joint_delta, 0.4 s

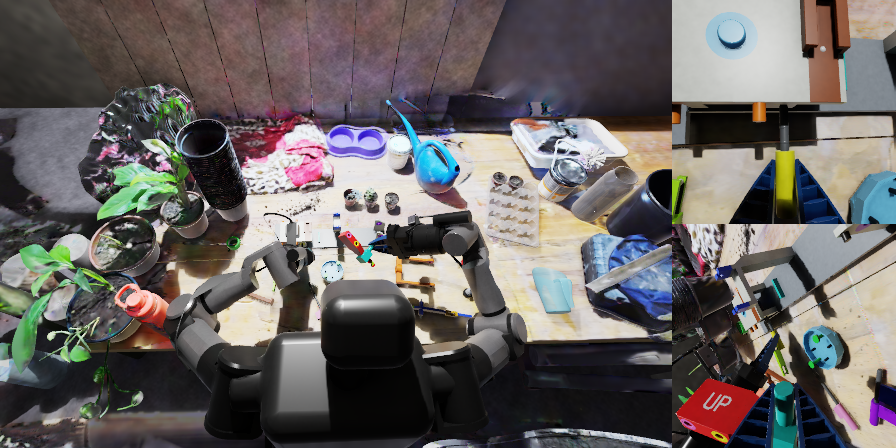R joints -31 -49 1 -108 -91 79 -25, 407 -109 172, 25 76 -60, -41 -48 -78, 14. L joints -44 48 -41 -119 39 82 24, 436 124 42, 51 -13 -85, 1 -99 16, 14. Camera -89 27 1154, 51 -2 -86, -3 -100 1

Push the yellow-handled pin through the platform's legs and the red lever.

R500500500500500500500486 L527515495435484522468486
